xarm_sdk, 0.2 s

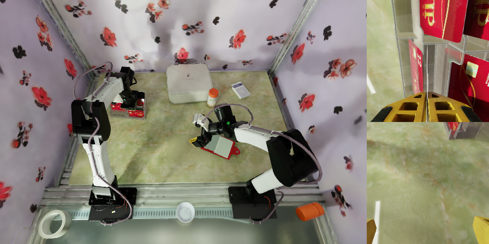R 272 -52 96, 15 83 -53, 98 -19 -1, 92. L 431 253 75, 12 -2 -99, 98 -12 12, 1. Camera -113 -2 851, 50 -1 -86, -1 -100 0
right.set_servo_cartesian([272.4, -52.1, 96.4, -178.7, -58.0, 78.2])
right.set_gripper_position(840)
left.set_servo_cartesian([431.1, 253.0, 74.8, 172.9, 0.3, 82.9])
left.set_gripper_position(6)

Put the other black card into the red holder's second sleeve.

right.set_servo_cartesian([272.5, -52.1, 96.4, -178.8, -58.0, 78.2])
right.set_gripper_position(850)
left.set_servo_cartesian([430.1, 253.0, 103.5, 172.9, 0.3, 82.8])
left.set_gripper_position(0)
